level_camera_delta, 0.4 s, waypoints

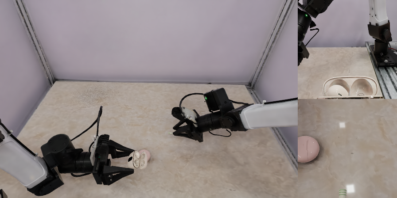R 104 557 459, -80 57 18, 14 -11 98, 17. L -54 486 290, 100 -4 0, 0 -1 -100, 53. Camera 657, 0 66 75, 100 0 0

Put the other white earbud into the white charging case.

R486427403500483445495 L538503522502497496489
